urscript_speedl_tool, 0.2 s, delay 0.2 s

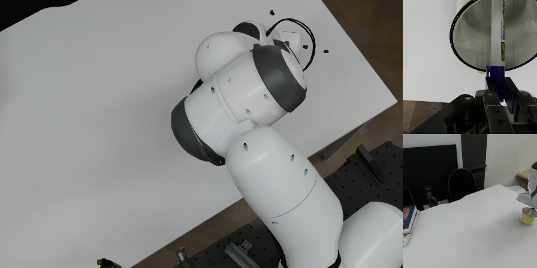R 222 1335 595, 38 88 29, -61 0 79, 16. Camera 1453, 0 96 26, 100 0 0

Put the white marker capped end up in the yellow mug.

speedl(in_tool([0.001, 0.010, 0.003, 0.00, -0.02, 0.05]), a=5)
rq_move(255)
